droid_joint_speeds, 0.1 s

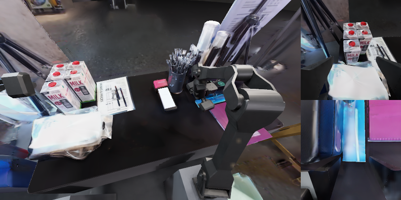R joints -16 113 76 -43 19 69, 369 -439 28, 8 -35 -93, -100 -8 -5, 58. L joints 0 69 75 -44 0 1, 352 279 296, 79 0 -62, -1 -100 -1, 86. Camera 24 -80 535, 63 -13 -77, -20 -98 0

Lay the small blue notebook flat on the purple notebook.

[0.00, 0.03, -0.05, 0.08, 0.00, 0.00, 0.33, 0.00, 0.00, 0.00, 0.00, 0.00, 0.00, 0.00]
